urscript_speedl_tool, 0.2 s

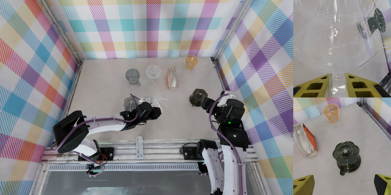R 334 616 329, 11 50 86, 95 20 -24, 68. L 59 748 336, 66 56 49, 71 -69 -17, 13. Camera 854, -1 87 50, 100 1 0

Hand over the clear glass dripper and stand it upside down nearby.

speedl(in_tool([0.003, 0.042, -0.027, -0.14, 0.06, -0.15]), a=5) # right
rq_move(64) # right
speedl(in_tool([-0.067, -0.038, -0.033, 0.62, 0.12, 1.02]), a=5) # left
rq_move(255) # left
